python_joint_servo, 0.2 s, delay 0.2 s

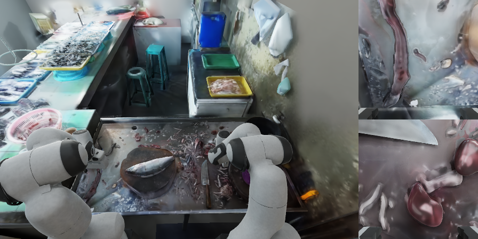R joints 9 34 -7 -128 -13 162 -37, 533 -305 76, 2 -14 -99, 99 14 0, 70. L joints 13 6 15 -146 9 134 65, 334 522 188, -32 -1 -95, 2 -100 0, 77. Camera -86 -12 1129, 68 2 -73, 4 -100 1
right.servo_j([0.165, 0.593, -0.124, -2.233, -0.233, 2.828, -0.644])
right.gripper.move(0.070)
left.servo_j([0.226, 0.100, 0.263, -2.553, 0.165, 2.347, 1.126])
left.gripper.move(0.077)

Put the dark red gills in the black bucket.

right.gripper.move(0.073)
left.servo_j([0.247, 0.150, 0.277, -2.586, 0.193, 2.458, 1.189])
left.gripper.move(0.078)
